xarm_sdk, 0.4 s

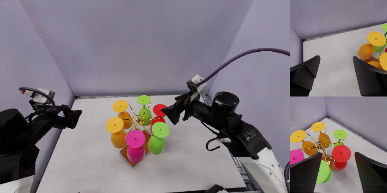R 285 -113 436, 73 67 -13, 68 -73 -2, 78. L 291 292 415, 95 -26 -16, -27 -96 -1, 78. Camera -51 6 831, 69 -3 -72, -5 -100 0
right.set_servo_cartesian([284.7, -113.2, 436.1, -173.2, -82.3, 36.1])
right.set_gripper_position(843)
left.set_servo_cartesian([290.6, 292.1, 414.7, -176.4, -80.6, -19.1])
left.set_gripper_position(841)

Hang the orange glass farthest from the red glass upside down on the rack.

right.set_servo_cartesian([292.2, -243.7, 414.2, -175.3, -79.8, 19.5])
right.set_gripper_position(850)
left.set_servo_cartesian([290.6, 292.1, 414.6, -176.5, -80.6, -19.1])
left.set_gripper_position(848)
